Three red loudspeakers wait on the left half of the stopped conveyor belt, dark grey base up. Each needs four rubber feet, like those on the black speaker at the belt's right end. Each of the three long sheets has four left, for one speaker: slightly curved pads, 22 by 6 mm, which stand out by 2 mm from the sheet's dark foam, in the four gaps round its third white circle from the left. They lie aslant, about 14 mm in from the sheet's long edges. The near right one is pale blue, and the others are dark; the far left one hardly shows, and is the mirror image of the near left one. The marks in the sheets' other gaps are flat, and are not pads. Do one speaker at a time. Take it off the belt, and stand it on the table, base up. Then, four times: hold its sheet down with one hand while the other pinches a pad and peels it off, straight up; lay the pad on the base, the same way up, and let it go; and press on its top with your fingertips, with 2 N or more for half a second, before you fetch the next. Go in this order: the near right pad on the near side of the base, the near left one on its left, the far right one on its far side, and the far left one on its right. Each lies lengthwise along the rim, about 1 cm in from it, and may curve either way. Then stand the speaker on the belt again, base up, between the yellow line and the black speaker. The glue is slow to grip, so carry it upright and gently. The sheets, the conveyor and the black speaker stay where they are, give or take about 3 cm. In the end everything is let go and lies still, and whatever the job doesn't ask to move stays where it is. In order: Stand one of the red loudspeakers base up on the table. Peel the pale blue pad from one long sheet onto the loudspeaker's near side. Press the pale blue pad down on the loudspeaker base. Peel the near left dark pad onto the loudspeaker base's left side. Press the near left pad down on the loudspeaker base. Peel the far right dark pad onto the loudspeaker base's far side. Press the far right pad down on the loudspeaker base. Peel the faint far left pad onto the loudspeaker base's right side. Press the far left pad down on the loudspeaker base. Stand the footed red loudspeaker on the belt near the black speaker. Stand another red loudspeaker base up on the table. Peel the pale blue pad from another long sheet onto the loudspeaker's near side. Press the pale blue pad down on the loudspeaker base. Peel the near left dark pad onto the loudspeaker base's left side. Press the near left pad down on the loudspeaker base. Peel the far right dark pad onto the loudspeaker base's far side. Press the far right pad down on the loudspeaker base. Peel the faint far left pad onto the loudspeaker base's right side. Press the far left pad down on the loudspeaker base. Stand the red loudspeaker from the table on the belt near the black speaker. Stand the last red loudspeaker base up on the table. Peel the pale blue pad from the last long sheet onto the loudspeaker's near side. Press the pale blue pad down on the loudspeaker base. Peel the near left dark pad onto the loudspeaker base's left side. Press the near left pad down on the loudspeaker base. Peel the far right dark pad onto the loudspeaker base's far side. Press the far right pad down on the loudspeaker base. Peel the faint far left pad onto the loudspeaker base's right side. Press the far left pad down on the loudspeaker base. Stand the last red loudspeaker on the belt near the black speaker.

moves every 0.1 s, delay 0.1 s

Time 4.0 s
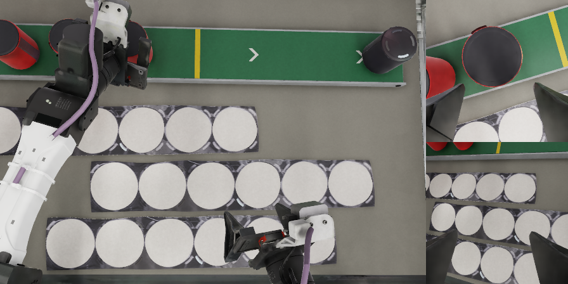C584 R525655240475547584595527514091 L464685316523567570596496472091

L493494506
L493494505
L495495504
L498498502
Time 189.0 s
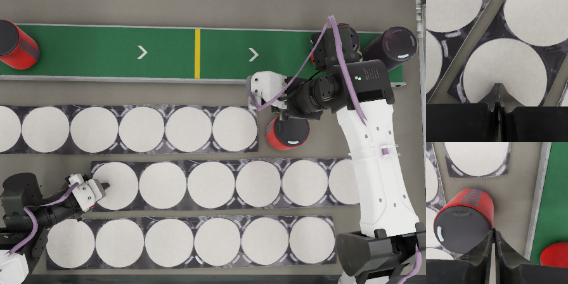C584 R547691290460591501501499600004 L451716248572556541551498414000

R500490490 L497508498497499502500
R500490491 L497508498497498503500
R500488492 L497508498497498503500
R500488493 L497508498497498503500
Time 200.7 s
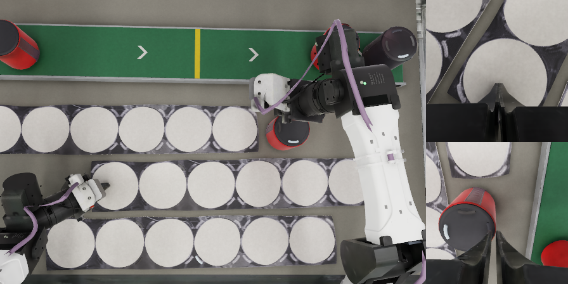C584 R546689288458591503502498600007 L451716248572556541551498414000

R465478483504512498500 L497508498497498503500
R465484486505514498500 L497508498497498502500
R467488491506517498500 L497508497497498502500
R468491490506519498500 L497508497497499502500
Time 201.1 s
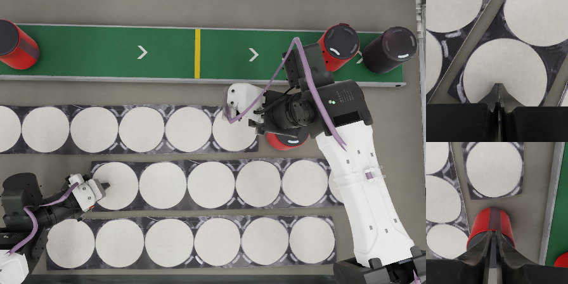C584 R535688281460592503510501600007 L451716248572556541551498414000

R463491490506519499500 L497508498497498503500
R461491492507520499500 L497508498497498503500
R463491494507520500500 L497508498497498503500
R463493493507521500500 L497508498497498503500
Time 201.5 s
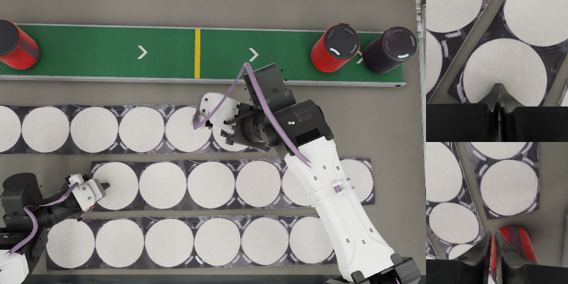C584 R524693275464593506522503597007 L451716248572556541551498414000

R463494493507521500500 L497508498497498502500
R463493494507520500500 L497508498497498502500
R462494494508520501500 L497508498497498502500
R462498494507521501500 L497508498497498503500
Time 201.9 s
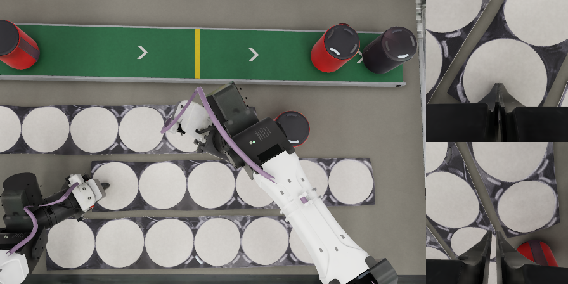C584 R512698269468594510536503593007 L451716248572556541551498414000

R464504494505521501500 L496508498497498503500
R464507494505521501500 L496508498497498503500
R463513495504521500500 L497508498497498503500
R465517494503521500500 L497508498497498503500
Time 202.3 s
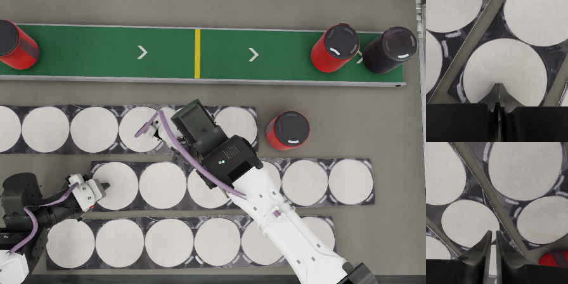C584 R501701264470594515549501587007 L451716248572556541551498414000

R469517496503520500500 L497508498497498502500
R474512500504520501500 L497507498497498502500
R480507504505518502500 L497508498497498502500
R483503507506516502500 L497508498497498503500
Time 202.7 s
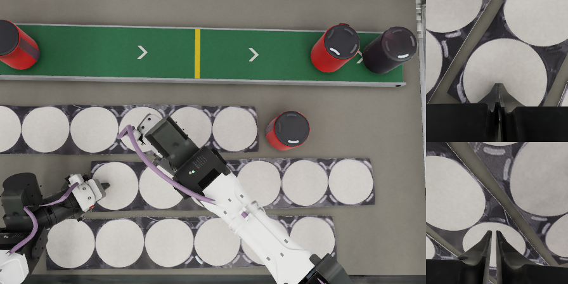C584 R493710260475596516561503579007 L451716248572556541551498414000

R486499508506512502500 L496508498497498503500
R489499507506510501500 L496508498497498503500
R491500507506508501500 L497508498497498503500
R493500508506506501500 L497508498497498503500
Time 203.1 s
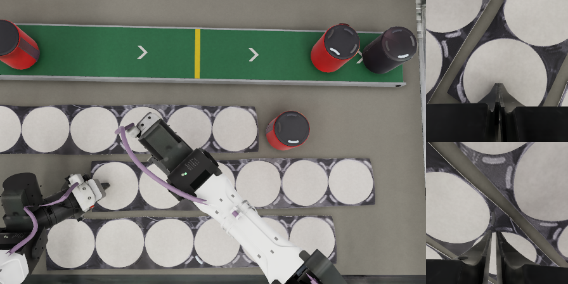C584 R491713259477596518568503573007 L451716248572556541551498414000

R493501507506506501500 L497508498497498502500
R494503506505505501500 L497508498497498502500
R495504506505505500500 L497508498497498502500
R495501506505504500500 L497508498497498503500
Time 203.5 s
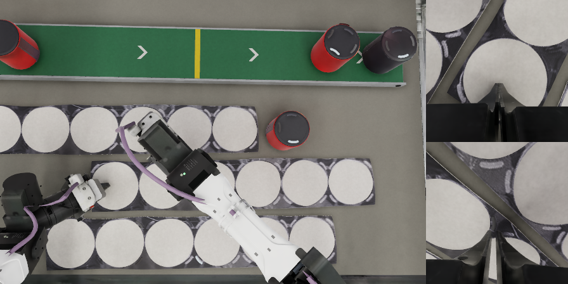C584 R491715260477595519571503571007 L451716248572556541551498414000

R495498506505504501500 L496508498497498503500
R495495506505503501500 L496508498497498503500
R495493506506503501500 L497508498497498503500
R495492506506502501500 L497508498497498503500
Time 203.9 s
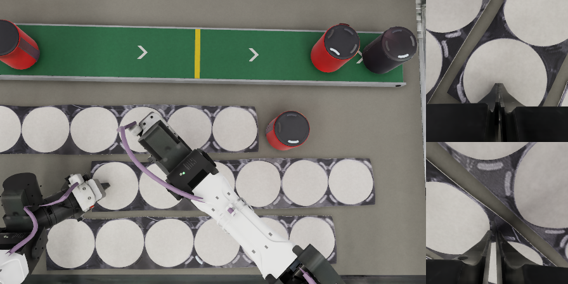C584 R491717260477596519572503570007 L451716248572556541551498414000

R495492506506502501500 L497508498497498502500
R495492505505502501500 L497508497497498502500
R496492504504502501500 L497508497497498502500
R498492504 L497508498497498503500
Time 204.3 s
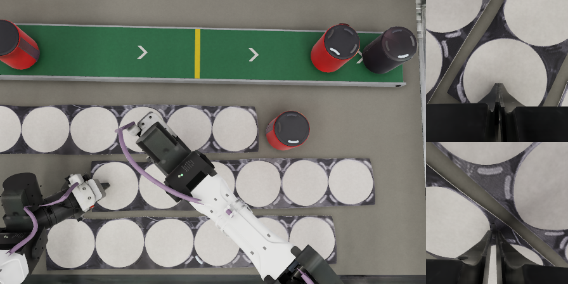C584 R490717260478595522572501569007 L451716248572556541551498414000

R499492503 L496508498497498503500
R500493502 L496508498497498503500
R499493502 L497508498497498503500
R499493501 L497508498497498503500
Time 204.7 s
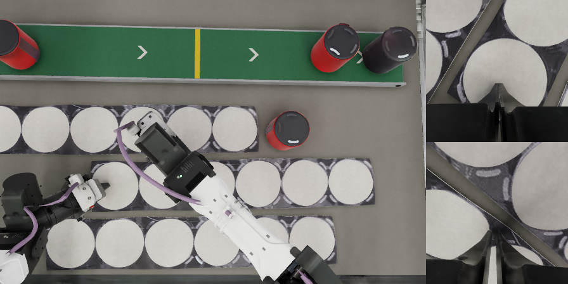C584 R490717261478595523573500568007 L451716248572556541551498414000

R499494501 L497508498497498502500
R499494501 L497508497497498502500
R500496501 L497508497497498502500
L497508498497498503500
L496508498497498503500
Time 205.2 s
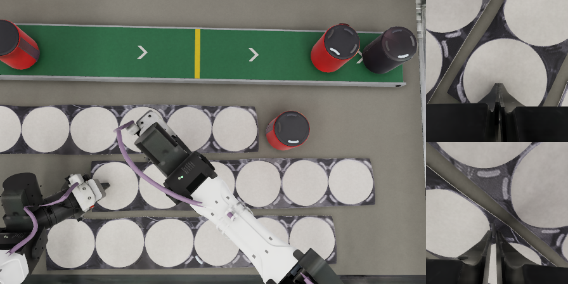C584 R489715261477594524573500568007 L451716248572556541551498414000

L496508498497498503500
L497508498497498503500
R500503500500499500512 L497508498497498503500
R499506501500499500512 L497508498497498502500
R499508501500499500509 L497508497497498502500
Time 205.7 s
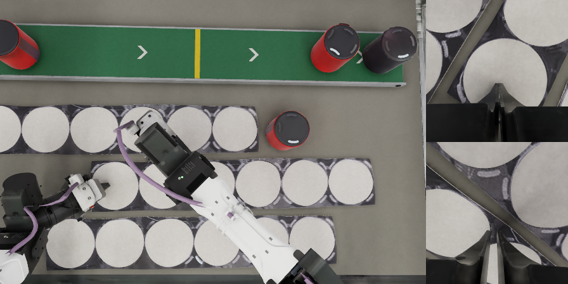C584 R489715261477594525573500568013 L451716248572556541551498414000

R500511500 L497508497497498502500
R501513499 L497508498497498503500
R502515497 L496508498497498503500
R502513498 L496508498497498503500
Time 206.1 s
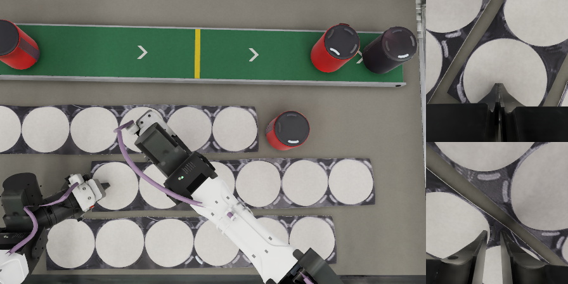C584 R489716261476594525573500568018 L451716248572556541551498414000

R502511498 L497508497497498503500
R501509499 L497508498497498503500
R502509499 L497508498497498502500
R502508499 L497508497497498502500
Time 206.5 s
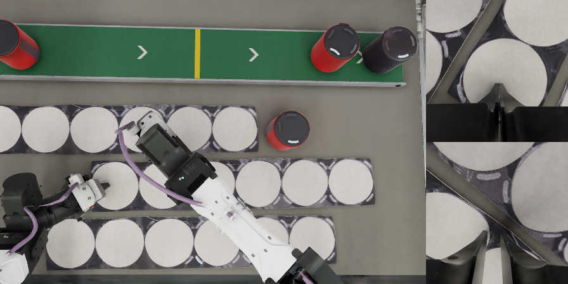C584 R489717261476594525573500568018 L451716248572556541551498414000

R502508498 L497508497497498502500
R502508498 L496508498497498503500
R502507498 L496508498497498503500
R501505499 L496508498497498503500
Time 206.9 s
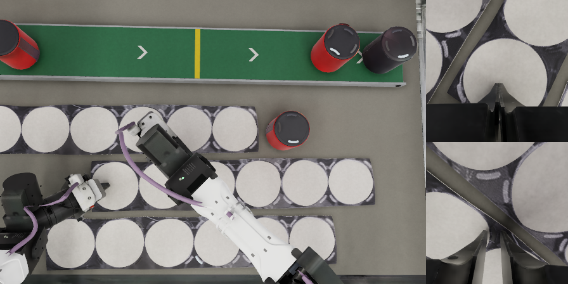C584 R489717261476594525573500568018 L451716248572556541551498414000

R501505500 L496508498497498503500
R501505500 L496508498497498503500
R501505500 L497508498497498503500
R501505500 L497508497497498503500
R501504500 L497508498497498502500
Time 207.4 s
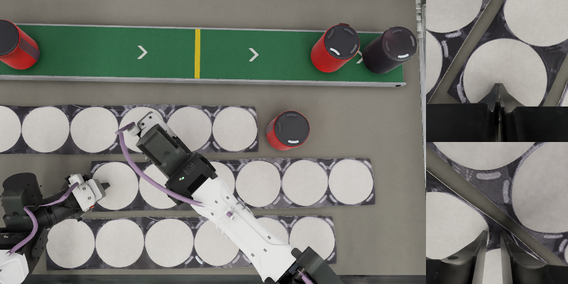C584 R489717261476594525573500568018 L451716248572556541551498414000

R501504499 L497508497497498502500
R500504499 L497508497497498502500
R500504499 L497508498497498503500
R501503500 L496508498497498503500
R501503500 L496508498497498503500
R500503500 L497508498497498503500
R500503499 L497508498497498503500
R500503499499500499482 L497508498497498502500
R501503500499500499482 L497508497497498502500
R500503499498501499489 L497508497497498502500
R501503499 L496508497497498503500
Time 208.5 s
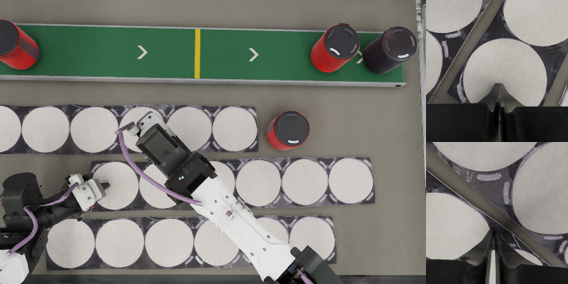C584 R489717261476594525573500569004 L451716248572556541551498414000

R501503498 L496508497497498503500
R501503498 L496508497497498503500
R501503499 L497508497497498503500
R502503499 L497508497497498503500
R500491501501501502497 L497508497497498503500
R498480502503501504497 L497508497497498502500
R497468504505501505497 L497508497497498502500
R495457505507501507497 L497508497497498503500
R499449506507503507497 L496508497497498503500
R503440507507505507497 L496508497497498503500
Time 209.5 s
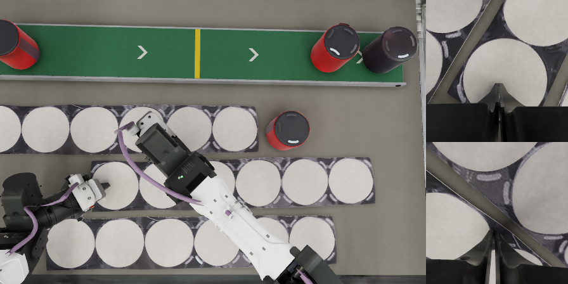C584 R489717261476594525573500569004 L451716248572556541551498414000

R518433511506509506497 L497508497497498503500
R532430514505513505497 L497508497497498503500
R543436518504516504497 L497508497497498502500
R548442518503517503497 L497508497497498502500
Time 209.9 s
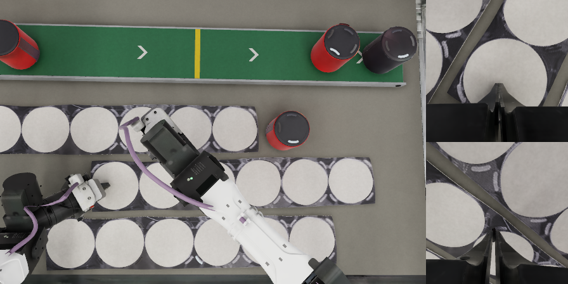C584 R493708263476593527576501565004 L451716248572556541551498414000

R546449514503517502497 L497508497497498503500
R545455510502515501497 L496508497497498503500
R545457508502515501497 L496508497497498503500
R546458508502515501497 L497508497497498502500
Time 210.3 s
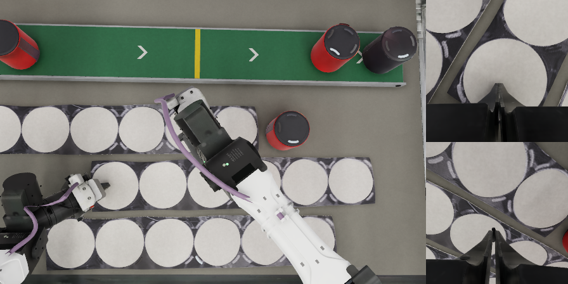C584 R507700269480593530584501554004 L451716248572556541551498414000

R548459508502515501497 L497508497497498503500
R549460508503515501497 L497508497497498503500
R548462508503515501497 L496508497497498503500
R548463508503515501497 L497508497497498502500
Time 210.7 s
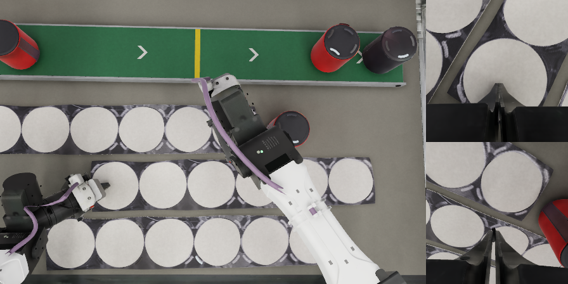C584 R521695273485594531591500542004 L451716248572556541550498414000

R548465507503515501497 L497508497497498502500
R547465507503515501497 L497508497497498503500
R547465508503515501497 L496508497497498503500
R546464509504515501497 L496508497497498503500
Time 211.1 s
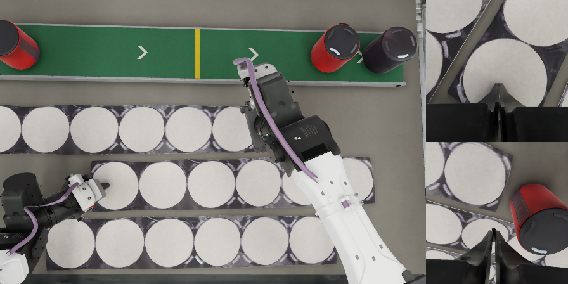C584 R536693277491595530596500530004 L451716248572556541550498414000

R544465509504514502497 L497508497497498503500
R531468505505510502497 L497508497497498503500
R526472503504510501497 L497508497497498502500
R521475502504509501497 L497508497497498502500
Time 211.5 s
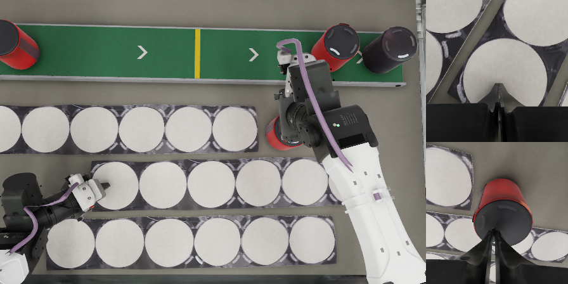C584 R550691280495595530599500517004 L451716248572556541550498414000

R520476502504510501497 L497508497497498503500
R520478503504510501497 L496508497497498503500
R518479503504509501497 L496508497497498503500
R512482502504508501497 L497507497497498503500
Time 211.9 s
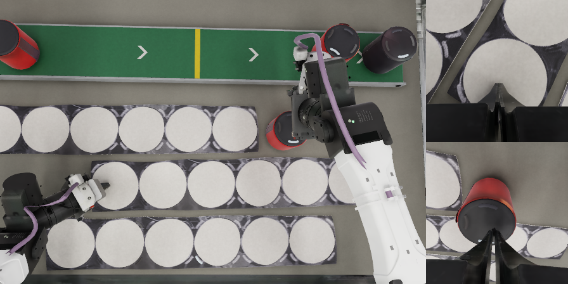C584 R555691281497595530599500511004 L451716248572556541550498414000

R507485501504507501497 L497508497497498503500
R505488500504507501497 L497508497497498502500
R505491500503507500497 L497508497497498502500
R506494500503507500497 L497508497497498503500
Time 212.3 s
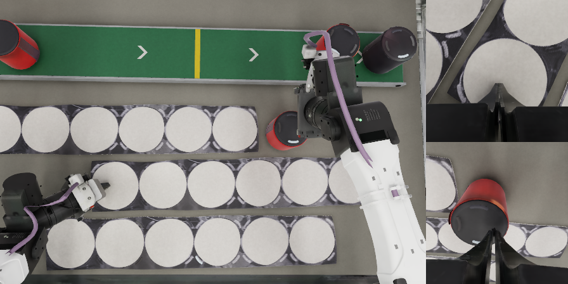C584 R557690281497595530600500507004 L451716248572556541550498414000

R507496501503507500497 L496508497497498503500
R506495500503507500497 L496508497497498503500
R505493501503506500496 L497508497497498502500
R504490501504505500497 L497508497497498503500
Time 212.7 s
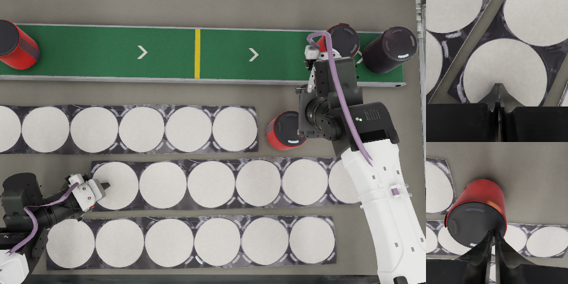C584 R558692281498595530600501504004 L451716248572556541550498414000

R503490501504504500497 L497508497497498503500
R504490500503504500497 L496508497497498503500
R504489500503504500497 L497508497497498503500
R503489500503503500497 L497508497497498503500
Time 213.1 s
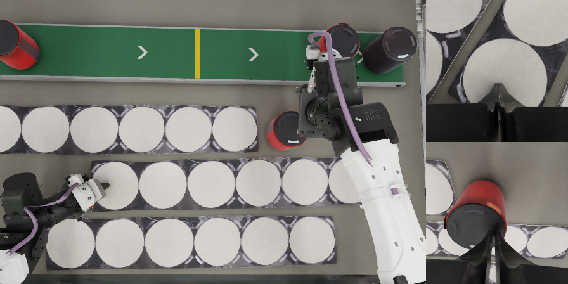C584 R558692282499595530600501503004 L451716248572556541550498414000

R502489500503502500497 L497508497497498502500
R501489500503501500497 L497508497497498503500
R501490500 L497508497497498503500
R500493500 L496508497497498503500
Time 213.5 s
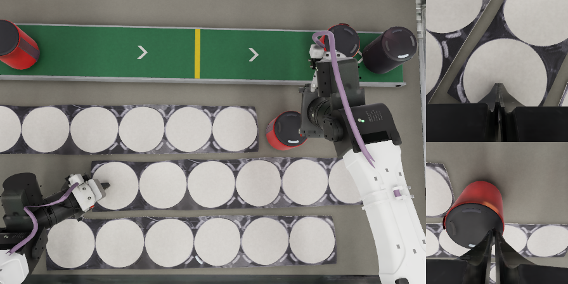C584 R558691282500595532600500500004 L451716248572556541550498414000

R500498499 L497508497497498503500
L497508497497498503500
R500502500 L497508497497498503500
R500502500 L497508497497498502500
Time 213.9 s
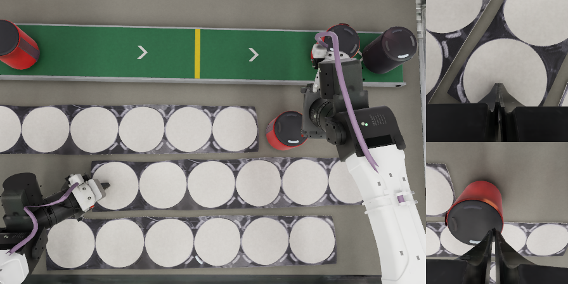C584 R559689281500594533600500500004 L451716248572556541550498414000

L497508497497498503500
L497508497497498503500
R501503503 L496508497497498503500
R502505505 L497508497497498503500
R502506506501500500497 L497508497497498502500
R501508505 L497508497497498503500
R500511504 L497508497497498503500
R500512501 L496508497497498503500
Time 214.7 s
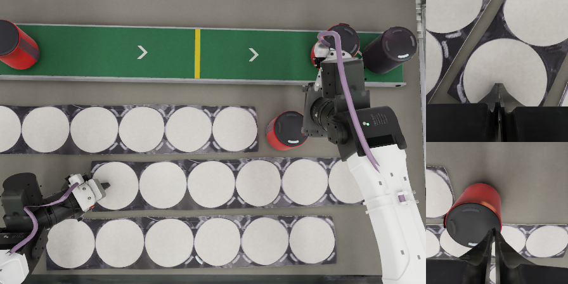C584 R559690282500594534600501500004 L451716248572556541550498414000

R500511501 L497508497497498503500
R500509501 L497508497497498503500
R500506501499499500496 L497508497497498503500
R500504501 L497508497497498503500
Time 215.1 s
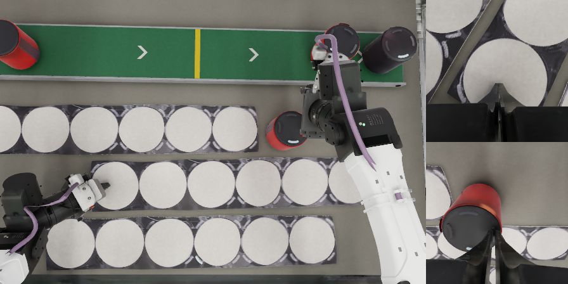C584 R559692282500594534600500500004 L451716248572556541550498414000

R500503501 L497508497497498503500
R500503501 L497508497497498502500
R500503501 L497508497497498502500
R500503501 L497508497497498503500
R499503501 L496508497497498503500
R499503501 L496508497497498503500
R499503501 L497508497497498503500
R499503501 L497508497497498503500
R499502501 L497508497497498503500
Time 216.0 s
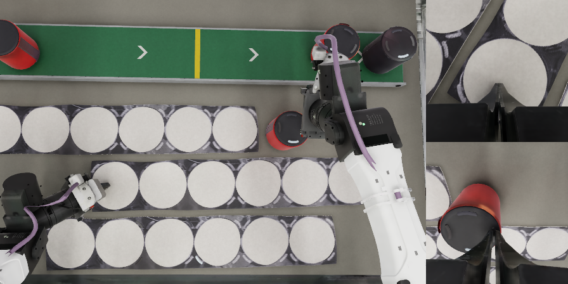C584 R560693282500594533600500500004 L451716248572556541550498414000

L497508497497498503500
L497508497497498502500
L497508497497498503500
L497508497497498503500
L497508497497498503500
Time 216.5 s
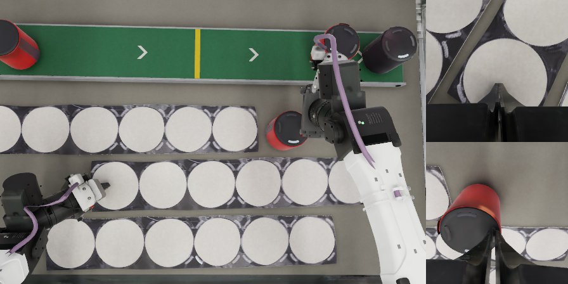C584 R560693282500594533600500500004 L451716248572556541550498414000

L497507497497498503500
R500500500500500500514 L498497498497498503500
R500500500500500500511 L499488499497498502500
R500500500500500500510 L500486500497498502500
R500493500502500500500 L499479501497498502500
R500485500505500500500 L501472505
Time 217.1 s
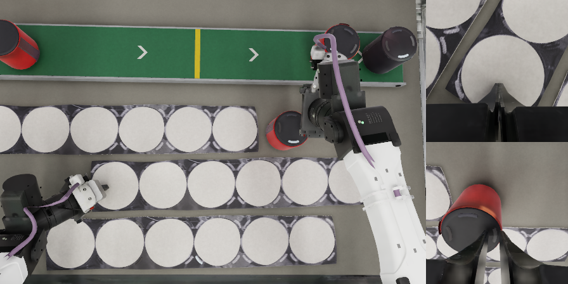C584 R559693282499594533600501501015 L450716246570559540552497414000

R501485500505500500500 L502471506
R502485500505501500500 L503473505
R502484500505500500500 L503479502
R502484500505500500500 L503483502
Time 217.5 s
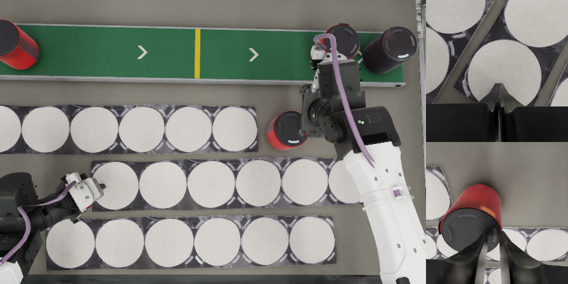C584 R559693282499594533600501501015 L450711247569560540552498415000

R505486500504500500500 L503484504
R507487500504501500500 L503485506
R507487500504501500500 L503485507
R506487500504500500500 L503485508503500499500
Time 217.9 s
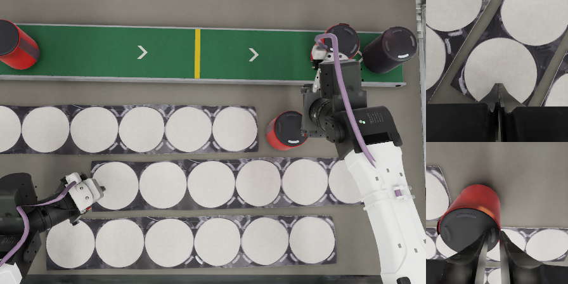C584 R560693282499594533600501500015 L450710246569561539552496415000

R503487500504500500500 L503484508503500499500
R502487500504499500500 L502486507503500499500
R502487500504500500500 L501492504
R502487500504500500500 L501498500
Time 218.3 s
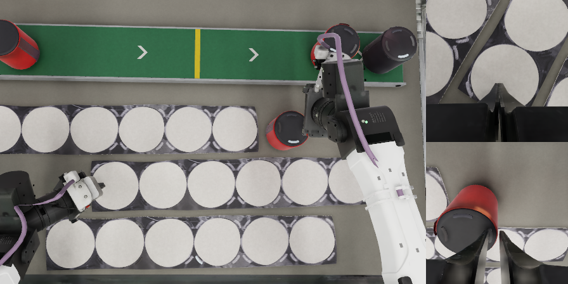C584 R561693282500594533600500500015 L450707248569559541552498415000

R501488499504500501500
R501491499503500500500
R501497499
R500503498
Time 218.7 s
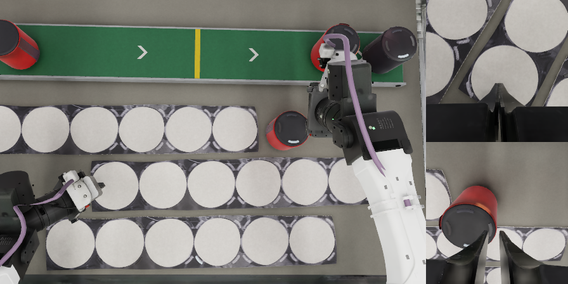C584 R561689283499593538600501500015 L450706248569559541552498415000

R500507498
R500507498
R500506499
R500505499
